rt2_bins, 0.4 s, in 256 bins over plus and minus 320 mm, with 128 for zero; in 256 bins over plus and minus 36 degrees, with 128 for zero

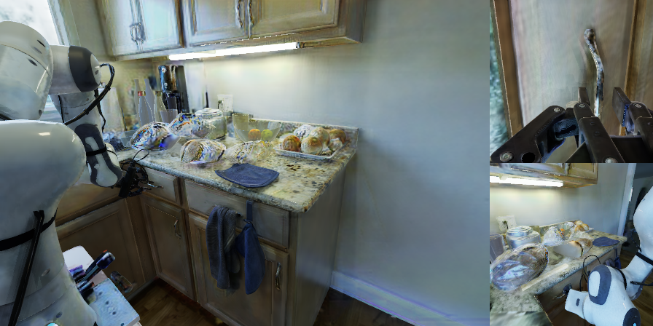R 481 538 -110, 84 5 -54, -54 -3 -84, 30. Camera 8 -474 367, 71 61 -35, 64 -77 -4

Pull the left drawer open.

0 128 128 128 128 128 127 169
